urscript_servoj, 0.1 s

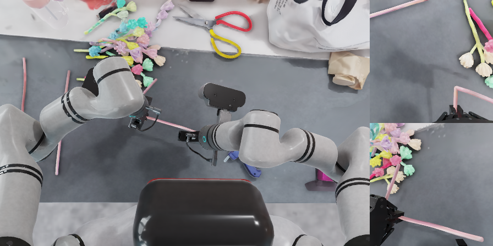R joints 37 109 -127 -117 -133 -90 264, 205 0 70, 5 37 -93, -13 -92 -38, 0. L joints -50 -107 112 99 129 113 -316, 265 113 79, -1 0 -100, 94 -34 -1, 6. Camera 143 3 854, 13 0 -99, 0 -100 0
servoj([0.6525, 1.8953, -2.2183, -2.0360, -2.3214, -1.5795, 4.6121]) # right
rq_move(255) # right
servoj([-0.8763, -1.8643, 1.9616, 1.7304, 2.2516, 1.9702, -5.5202]) # left
rq_move(232) # left

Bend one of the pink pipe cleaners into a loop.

servoj([0.7093, 1.8486, -2.1640, -1.9615, -2.1979, -1.5562, 4.4523]) # right
servoj([-0.9085, -1.7945, 2.0281, 1.7312, 2.1764, 1.9004, -5.2448]) # left
rq_move(255) # left
